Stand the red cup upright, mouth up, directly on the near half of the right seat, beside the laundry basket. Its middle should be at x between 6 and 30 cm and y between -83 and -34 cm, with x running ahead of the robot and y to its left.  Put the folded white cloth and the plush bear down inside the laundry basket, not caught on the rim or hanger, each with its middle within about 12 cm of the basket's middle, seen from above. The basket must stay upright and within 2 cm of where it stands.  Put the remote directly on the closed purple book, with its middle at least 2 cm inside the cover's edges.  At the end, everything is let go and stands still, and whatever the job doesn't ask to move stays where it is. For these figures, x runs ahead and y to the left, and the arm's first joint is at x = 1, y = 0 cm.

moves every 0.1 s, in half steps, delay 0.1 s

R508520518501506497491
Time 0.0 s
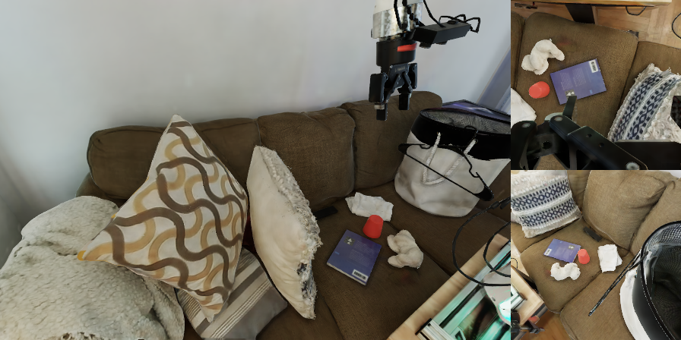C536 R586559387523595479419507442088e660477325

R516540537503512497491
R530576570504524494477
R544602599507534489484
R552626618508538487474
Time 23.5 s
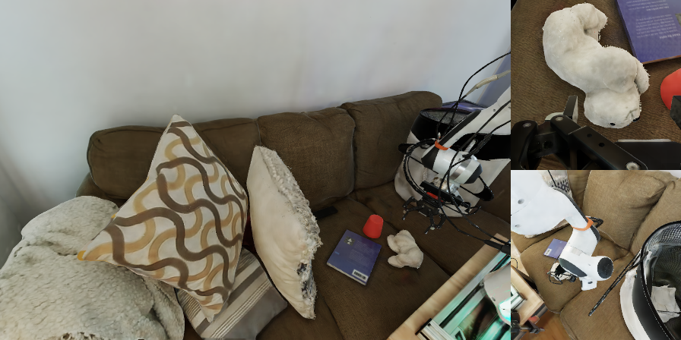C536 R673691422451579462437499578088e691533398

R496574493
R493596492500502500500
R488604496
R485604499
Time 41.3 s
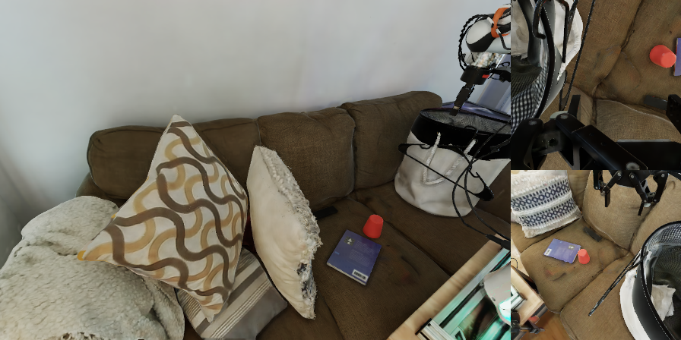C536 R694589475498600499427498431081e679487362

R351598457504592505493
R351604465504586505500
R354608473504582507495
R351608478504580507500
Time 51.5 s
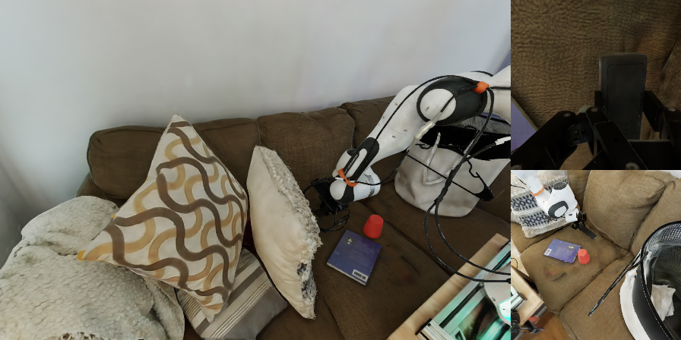C536 R592702453492598516455482588043e623545392

hold
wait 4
R508492474497494499490
R517484450495486497490
R531472403492474494490
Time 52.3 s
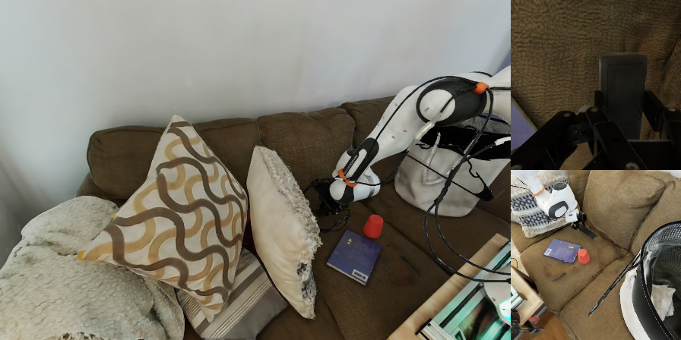C536 R592703453493599516454483587043e623545392

R542458366489466493490
R549454332487460492490
R553452311486456490490
R558464301486456490490
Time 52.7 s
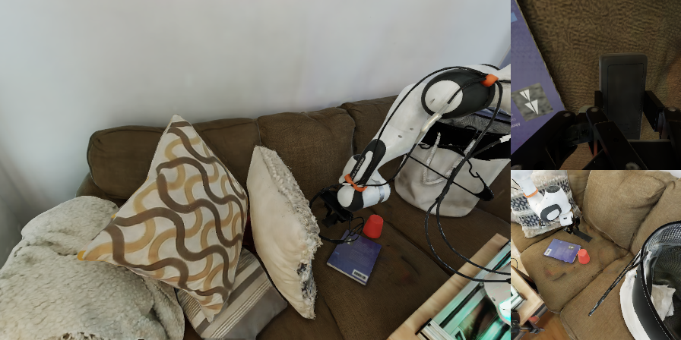C536 R598702438495599510440489580043e623540391

R559476299487458492490
R555498313487462494490
R550516329490466495490
R536534374492474496490
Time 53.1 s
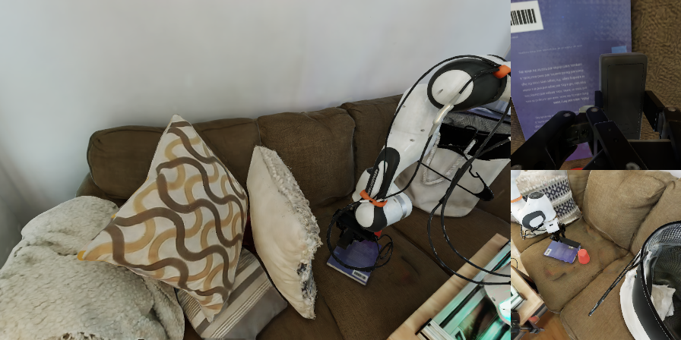C536 R607703411499600503426497567043e620536388

R521550411496484499490
R506550449498490501490
R497542473499494503490
R490526489
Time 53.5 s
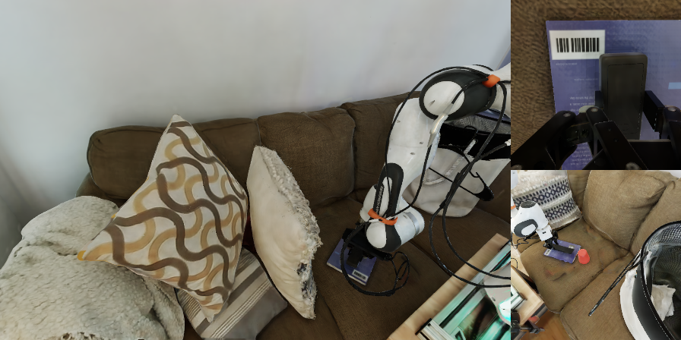C536 R612710398502600500420501561043e617541387

R486514496
R487504498499498504523
R486502496499500504523
R488502496499500504523
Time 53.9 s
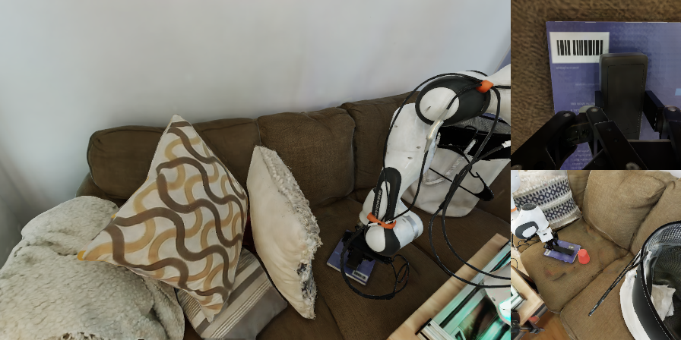C536 R612712397502600501420501560046e617544388

R491502492499500504516
R493502492499500504506
R495500491
R496500495
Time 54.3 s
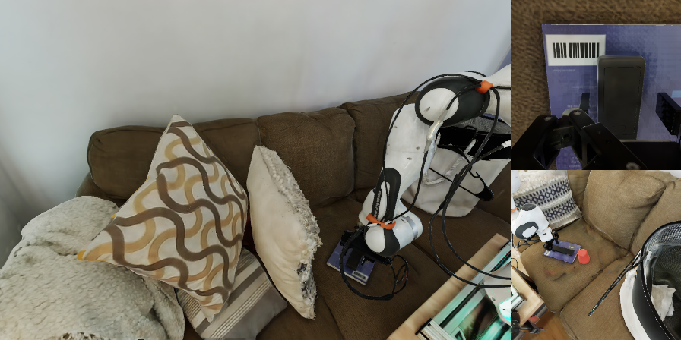C536 R611712397501600501420500560066e617544388

hold
hold
hold
hold
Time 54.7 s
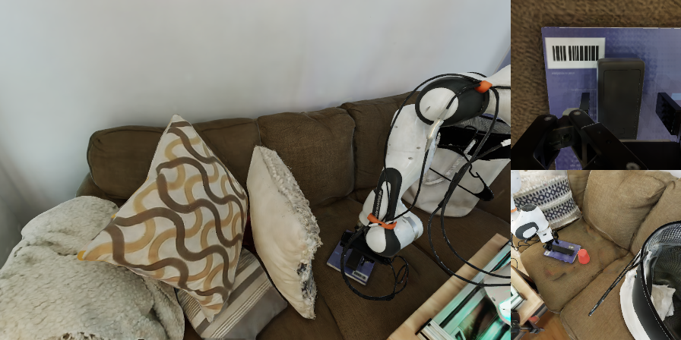C536 R610712397500600500420499560066e618545389

R499498498
R501498497
R501498497
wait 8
R501470502
R501442502
R515398520494510487505
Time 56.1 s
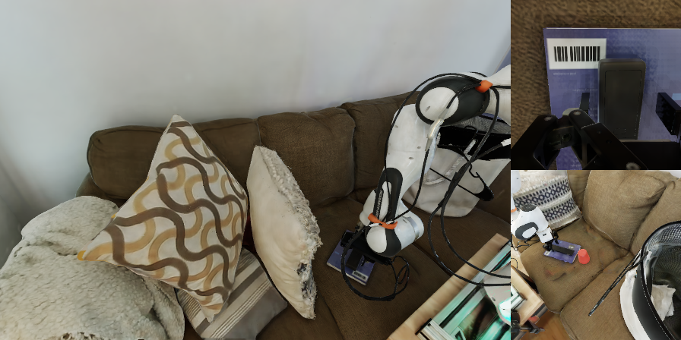C536 R610712397499600501420499560066e618543388

R530364539488520477505
R554344568480536458513
R566334590474546448509
R573332592468558454514
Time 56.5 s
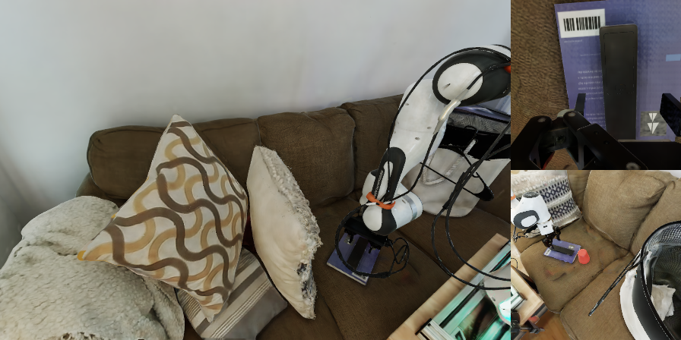C536 R617697404512599494427513567077e618528382

R570340590463564466507
R576362569459570503507e607422523
R583378552457574535500e658430557
R585392533458576563500
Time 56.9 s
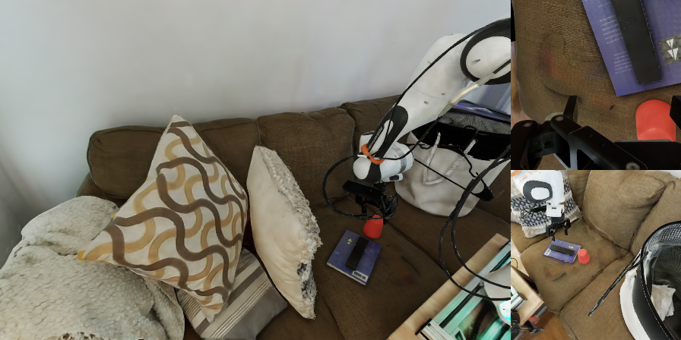C536 R629674416522593472455535582088e623512375

R578396525460574581500
R561412526474572591500
R548430530483570594500
R536502545510568585500
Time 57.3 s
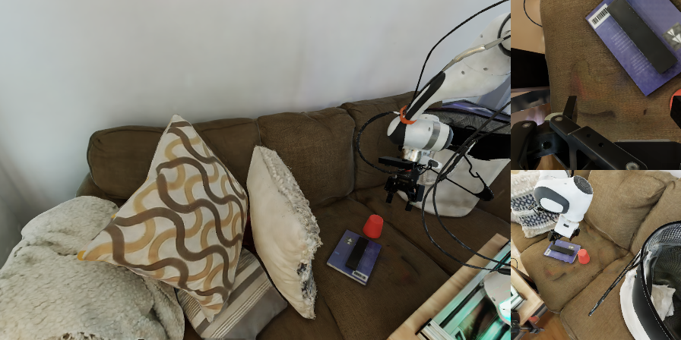C536 R646661418475585455478541589088e650506384

R530568559529568575500
R525630568546566561500
R525668568550564549500
R526676571553560537500
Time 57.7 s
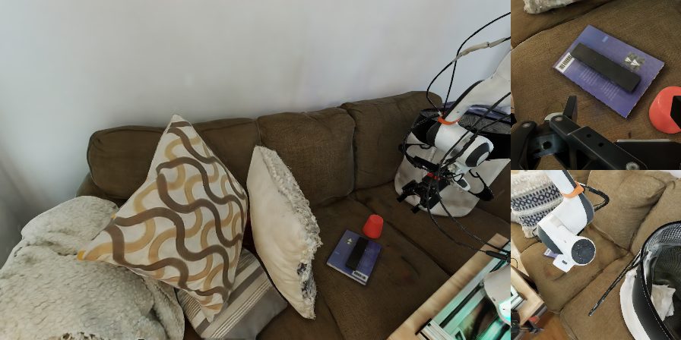C536 R654667424433572482501525597088e672512391

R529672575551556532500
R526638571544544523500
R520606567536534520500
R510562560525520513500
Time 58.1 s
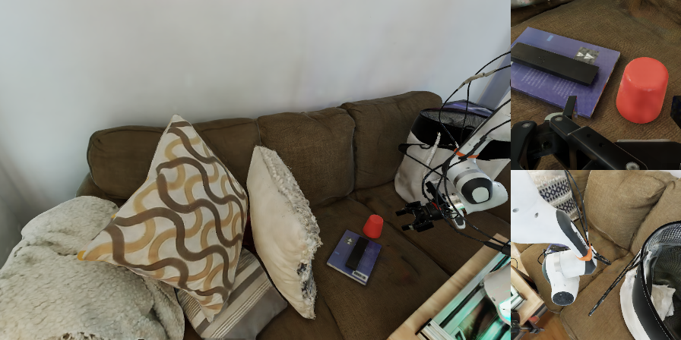C536 R658690428423562516526508596088e689533398

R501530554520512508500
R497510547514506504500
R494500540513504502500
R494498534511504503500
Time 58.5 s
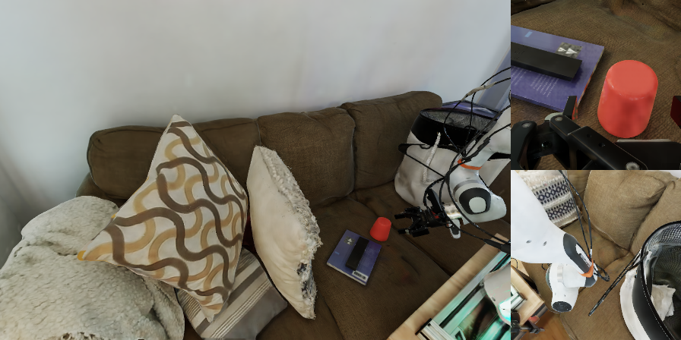C536 R660696431422558523531504595088e695541399

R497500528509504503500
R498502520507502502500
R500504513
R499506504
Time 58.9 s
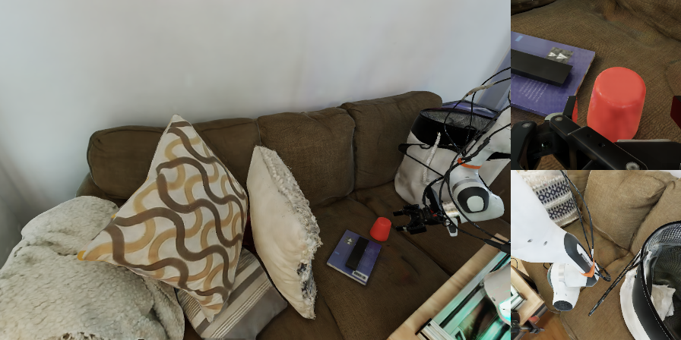C536 R659695435422557526532500595088e695541399

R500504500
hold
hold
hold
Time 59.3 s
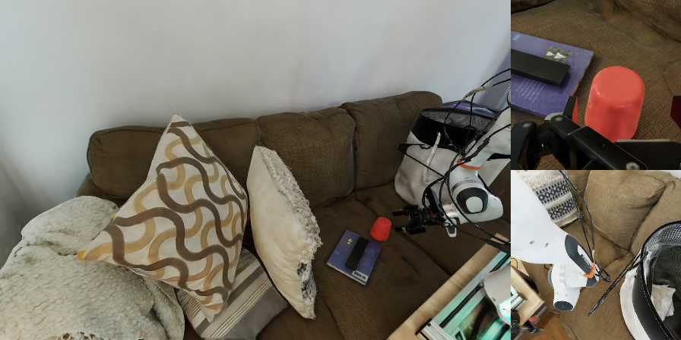C536 R659696435422556527532500595088e695543399

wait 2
R492512503503506508500
R485526505505510515500
R477542508508514523500
R475554508509516527500
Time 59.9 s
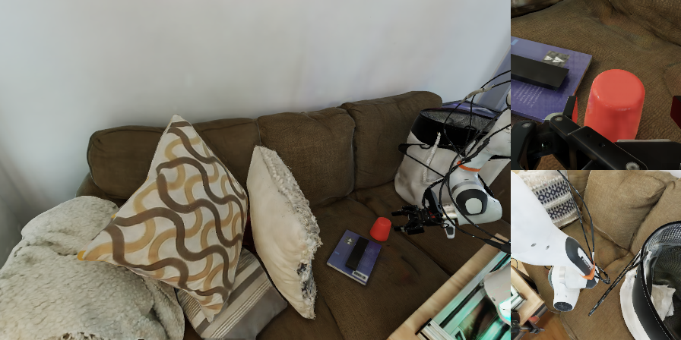C536 R657697435420553529534500594088e696545399

R474558511511518528500
R473560513511520528500
R473556515511520526500
R476552516510518524500
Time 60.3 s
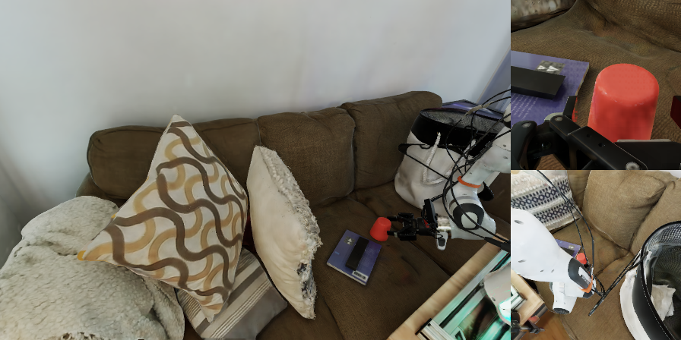C536 R653704436417540538542501591088e701558398

R484538514508512516500
R492524513504506511500
R496512512502504506500
R497502511
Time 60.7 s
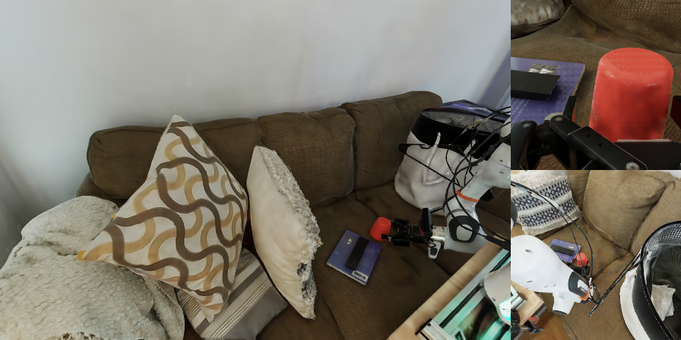C536 R651709436416532544547502588088e704568396

R496498508501500502460
R497498505499500503460
R498500501498500501460
R499500498498500501460
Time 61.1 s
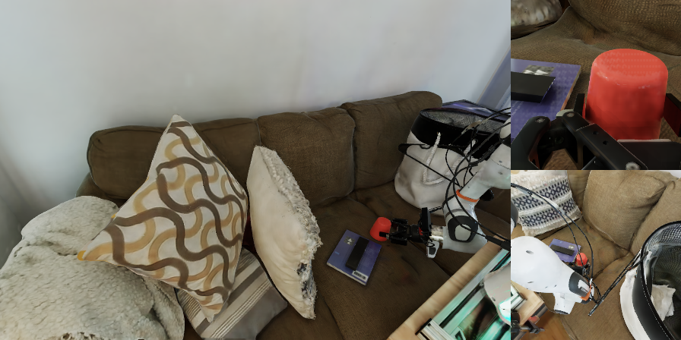C536 R651709438416531545547501588071e704569396

R499502496498500501460
R499502496498500501460
R499502496498500501460
hold
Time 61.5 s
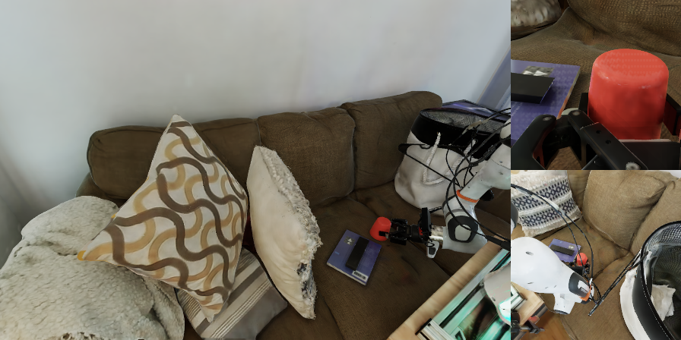C536 R651709438416531545548501588067e705570396

hold
R499502496
R499502496
R495478497493498492490
R491456499490498482490
R485422499484498472490
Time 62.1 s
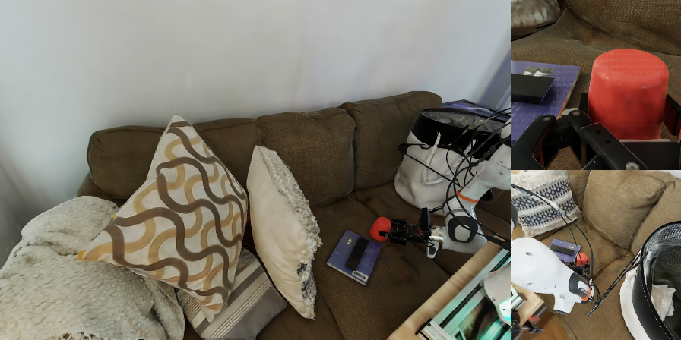C536 R651709438417532545548502588067e704568396

R481392500480498465490
R482388497482498464490
R484396491483498468490
R490424484489498479490
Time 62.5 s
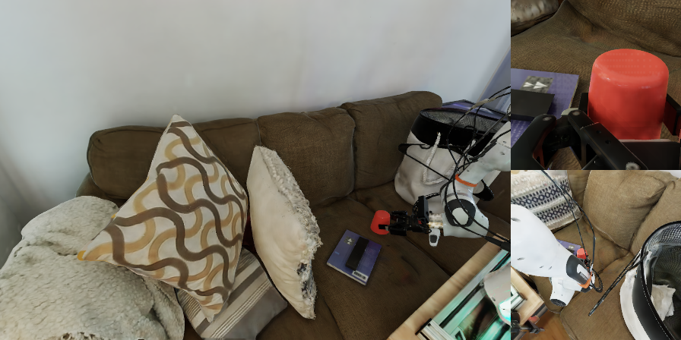C536 R649700440422545542548502588067e701553398

R497450480493500485490
R503472482495502491490
R506486487496504495490
R508490491
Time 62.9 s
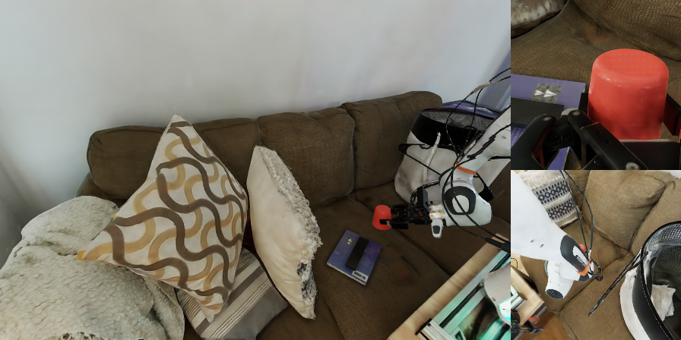C536 R647693439424551539547502588067e696542399

R507488496
R508488497
R506488500
R504492501
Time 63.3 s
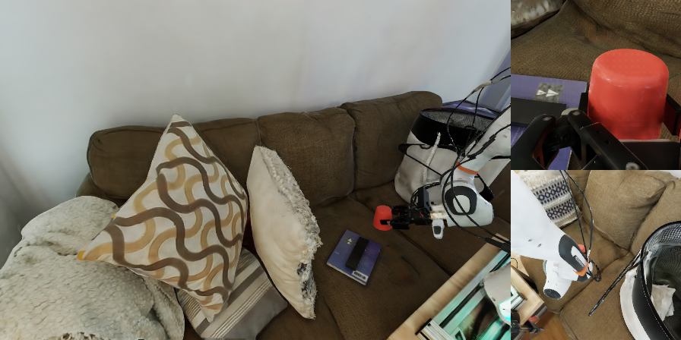C536 R647692438425552540549503587067e696541398

hold
hold
R496504499
R497506499
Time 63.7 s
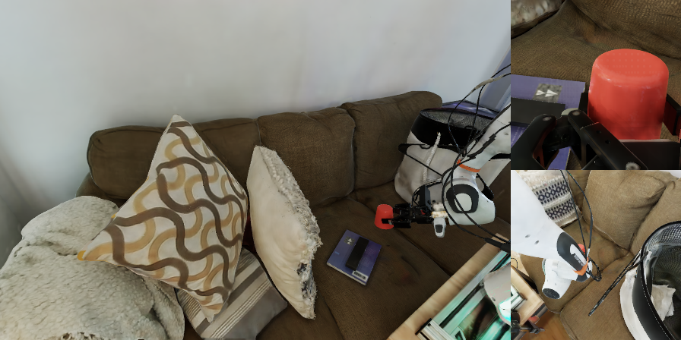C536 R648691438425553540549502587067e695539398

R498504501
R500504500
R501504502
R501504502
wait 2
R509480491492496496490
R518456479484494491490
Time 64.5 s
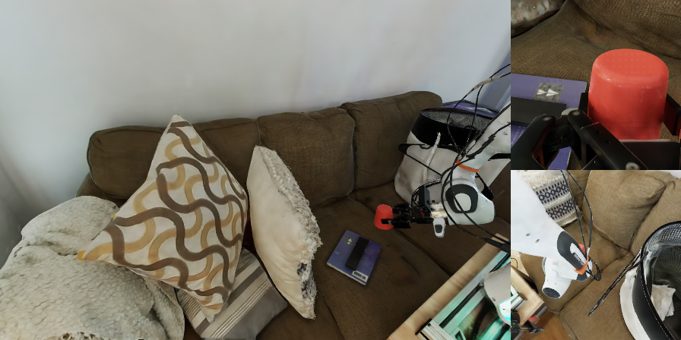C536 R648691438425554540548502588067e694538398

R534410457468488481490
R545364439454482475490
R554326427444478470490
R557302420439478468490
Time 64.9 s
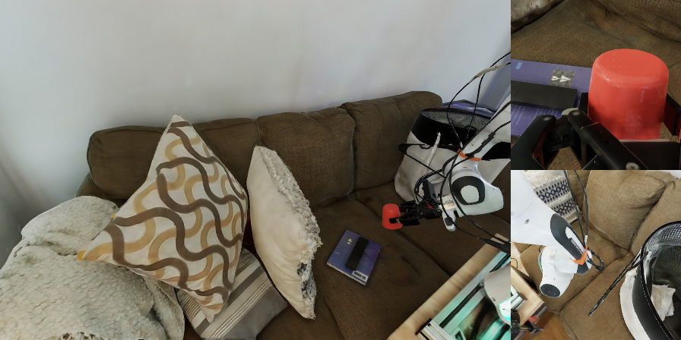C536 R653684433428564527543510590067e690527395

R557296411437480464490
R557298405437480462490
R559304398437482458490
R560310396439482457490
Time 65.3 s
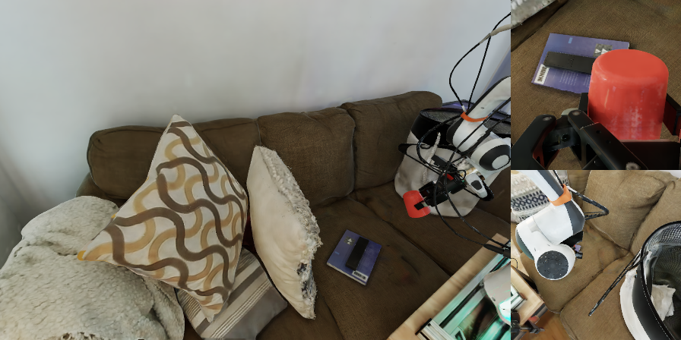C536 R663658423440580496535530589067e678500380

R565344398448478439490
R571380404459472423490
R566440421478466408490
R557486437492462401490
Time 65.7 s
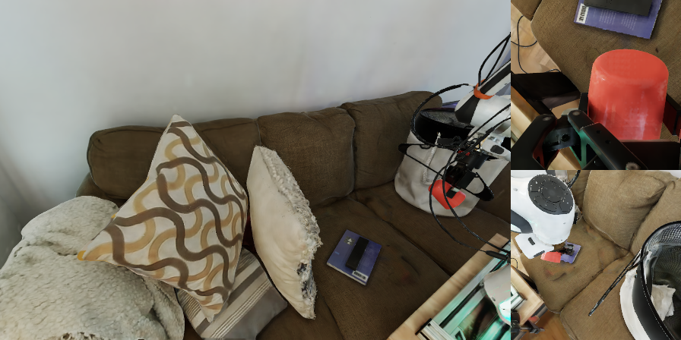C536 R675637411471590468534541585067e670486361

R556530465499460397490
R559556489501458396490
R566584526493460397490
R575608559485462398490
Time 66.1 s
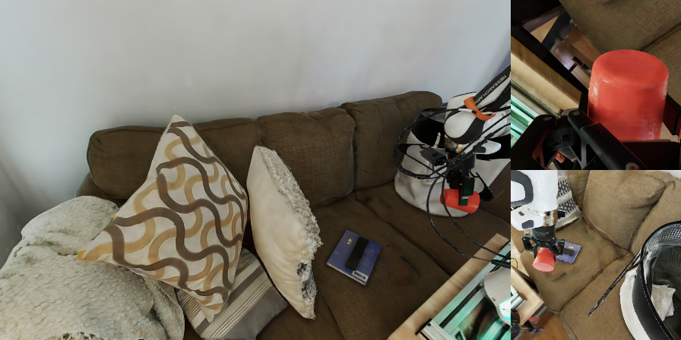C536 R682639404526590465531527591067e663485359

R592634587480466397490
R610652607478470396490
R627662609482474403490
R639666605487478411490
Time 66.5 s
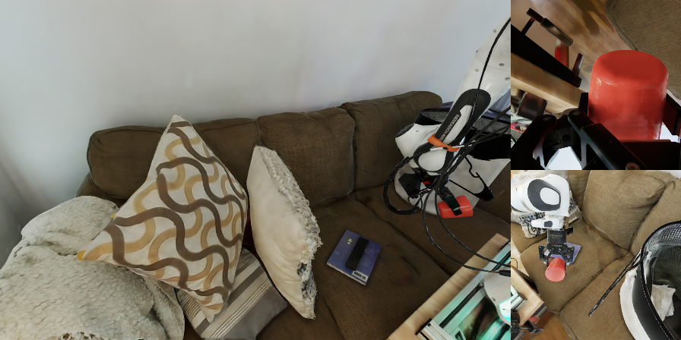C536 R691654411568564465527522594067e646505381

R649662598493482422490
R651654593498484431490
R643648587501484439490e483794537
R631646583502484444490e510788511
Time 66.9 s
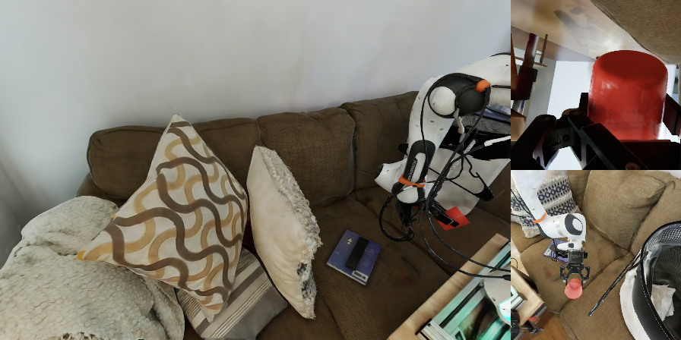C536 R711677420588535467528517594067e634543397

R591634564501486458490
R553626545501490470490
R523598530503496482490
R510572522503498489490
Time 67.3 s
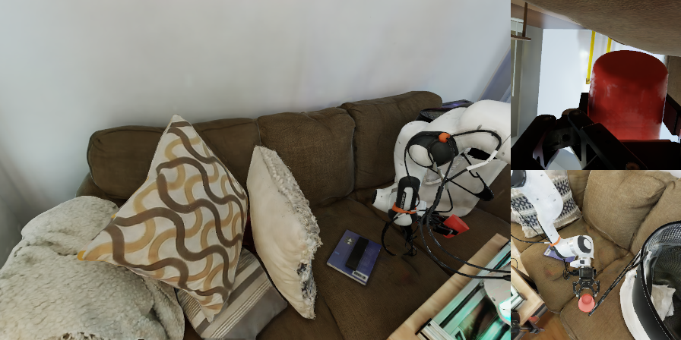C536 R724695427595519473525513596067e635574398

R508540518504502492490
R509520514503504495490
R511508507503504497521
R511504503501504497521
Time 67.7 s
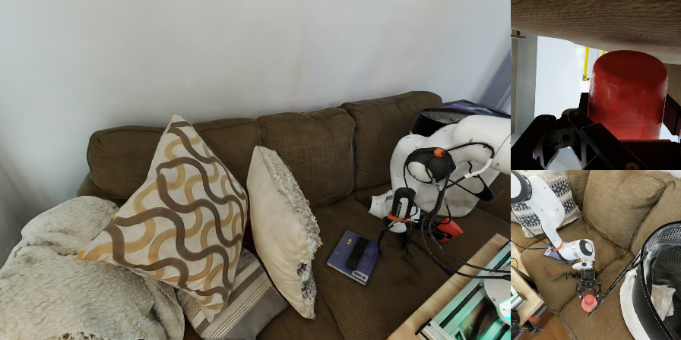C536 R724701430595517475523512597067e637583396

R510504499501504497521
R509504497501504496514
R508506497
R505508496
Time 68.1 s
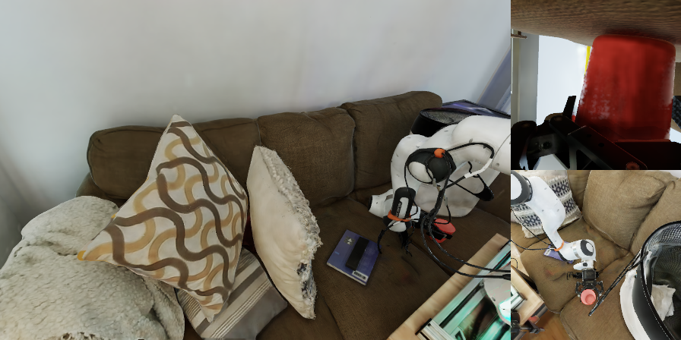C536 R725701430595516474524511596088e638584396

R501508497
R497508497
R496510495
R497510497
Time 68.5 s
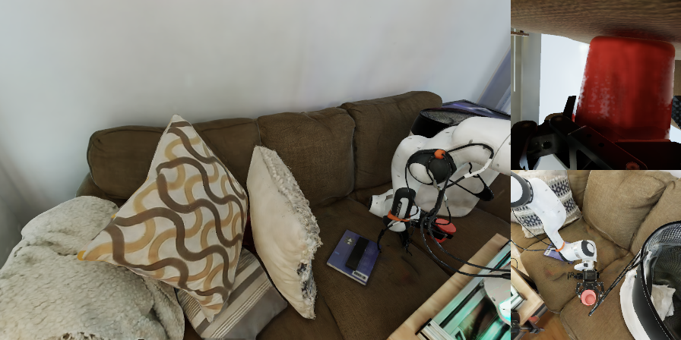C536 R726701430595514473526511596088e639585397

R497510497
R497510497
R497510497
R497510497
R497510497
R497510497
R497510497
R497510497
R497510497
R497510497
R497510497
R497510497
R497510497
R497510497
R497510497
R479498501
R464486506
R439472512501498504500
R418458519
R423454517501500504500
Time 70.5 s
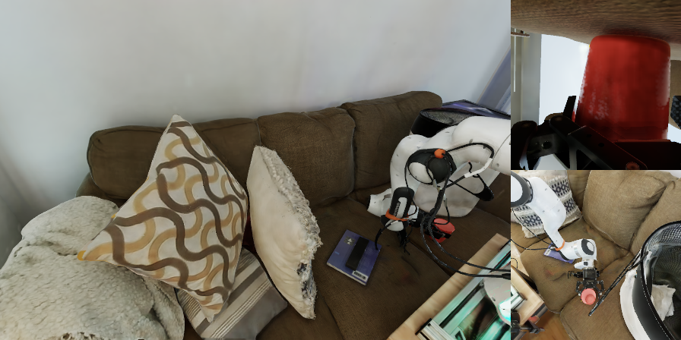C536 R722701431595515473525511596088e638584396

R419416517503500516500
R418386515505500528500
R423364509508502537500
R424354500509502546500
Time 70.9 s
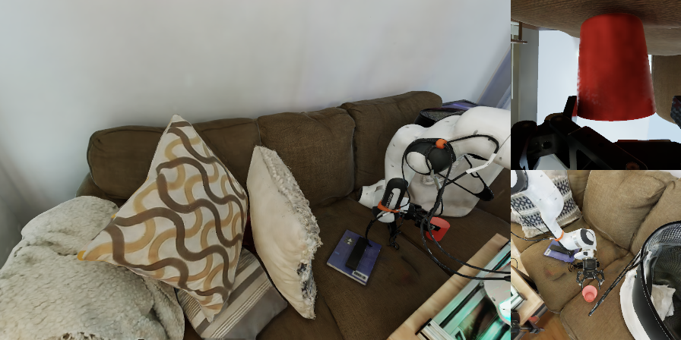C536 R711693437595521475524508597088e633574397

R439374487503500541500e466288482
R451398472499500536500e474326473
R469434464498498524500
R483460461497496516500
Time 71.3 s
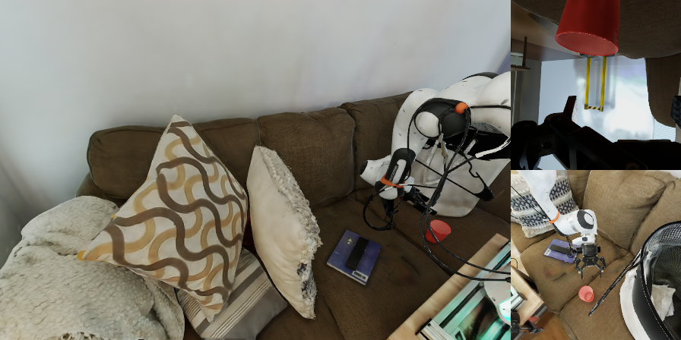C536 R702678441589538475524507597088e631551397

R493478466495496510500
R497484472494496508500
R497486480496496506500
R497484484496496508500
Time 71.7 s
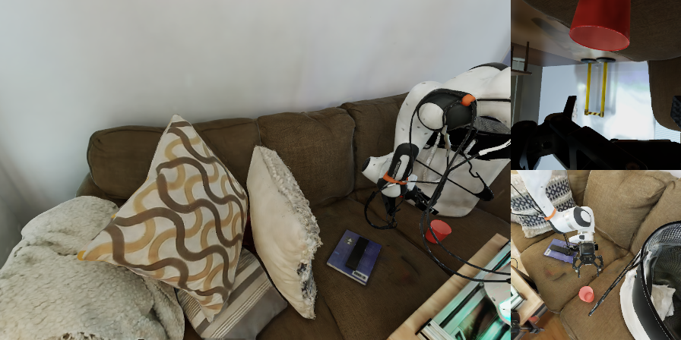C536 R701676439588540475524508597088e629546396

R497482484496498506500
R500484481
R503492482
R506498485
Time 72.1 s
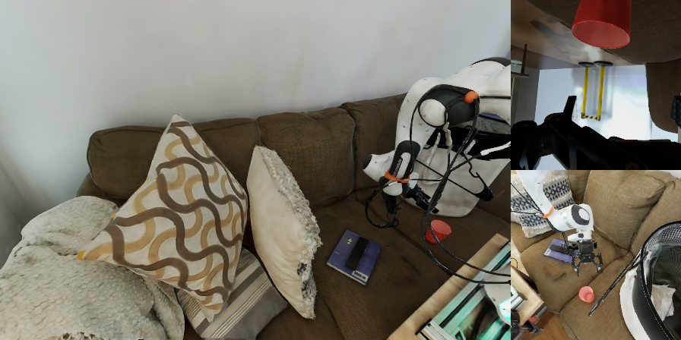C536 R700674438587542476522509597088e628543395

R506504492
R504504499
R501504504
R500504506
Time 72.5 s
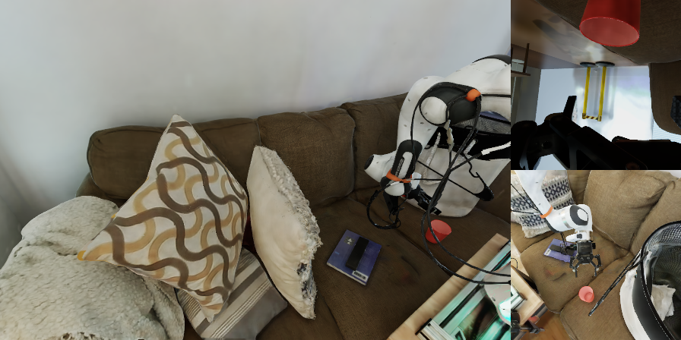C536 R701673436587542475522510597088e628541394

R500504506
R500504506
R500504506
R500504506
R501504504
R503504501
R503504501
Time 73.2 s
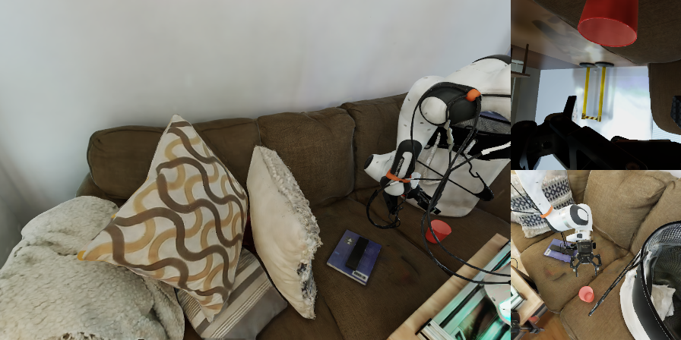C536 R701673437587543476522510597088e628542394

R503504501
hold
hold
hold
